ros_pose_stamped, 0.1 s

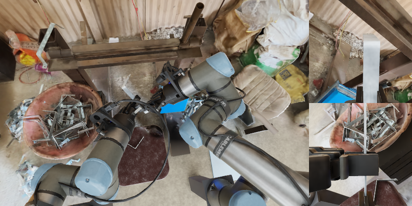R 411 -1 725, -8 75 -66, 79 -36 -50, 2. L 439 30 746, 79 -36 -49, 8 -74 67, 18. Camera 228 23 1286, 33 -11 -94, -16 -99 6
right_pose: {position: {x: 0.4108, y: -0.0007, z: 0.7253}, orientation: {x: -0.811, y: -0.415, z: -0.149, w: 0.384}}
right_gripper: {position: 0.0023}
left_pose: {position: {x: 0.4394, y: 0.0300, z: 0.7458}, orientation: {x: 0.843, y: 0.192, z: 0.399, w: 0.307}}
left_gripper: {position: 0.0180}

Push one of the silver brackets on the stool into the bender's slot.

right_pose: {position: {x: 0.4104, y: -0.0020, z: 0.7271}, orientation: {x: -0.811, y: -0.415, z: -0.148, w: 0.384}}
right_gripper: {position: 0.0437}
left_pose: {position: {x: 0.4392, y: 0.0301, z: 0.7449}, orientation: {x: 0.843, y: 0.192, z: 0.398, w: 0.306}}
left_gripper: {position: 0.0000}
